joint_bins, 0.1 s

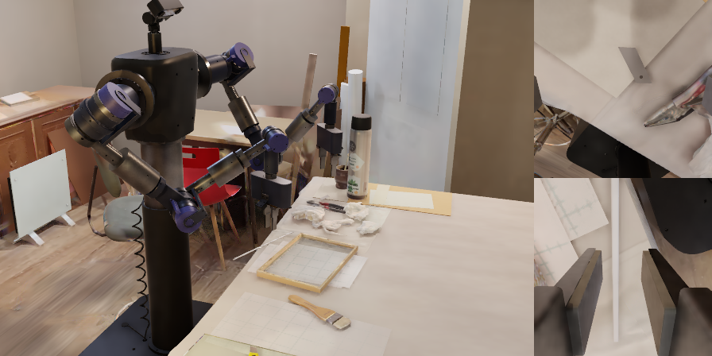R joints 130 -114 -101 -77 -11 120 148, 341 1 62, -1 0 -100, -92 40 1, 21. L joints 52 95 -102 -107 13 142 -38, 414 460 115, 0 -2 -100, 64 -77 2, 90. Camera 943 -1674 876, -32 88 -34, 94 34 0

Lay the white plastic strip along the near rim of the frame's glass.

127 129 127 132 129 122 129 58 128 128 128 128 128 128 128 255
